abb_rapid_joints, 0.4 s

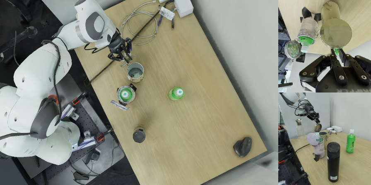R joints 27 10 3 -122 -43 107 133, 496 107 260, 9 -68 -73, 99 15 -1, 19. Camera 399 -127 1361, 4 6 -100, 81 -58 0
MoveAbsJ [26.6,10.5,3.4,-122.2,-43.5,107.4,133.0], vmax, fine, tool0;
g_MoveTo 18.9;

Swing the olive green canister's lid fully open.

MoveAbsJ [30.1,17.0,3.9,-116.5,-47.8,99.5,137.7], vmax, fine, tool0;
g_MoveTo 0.0;
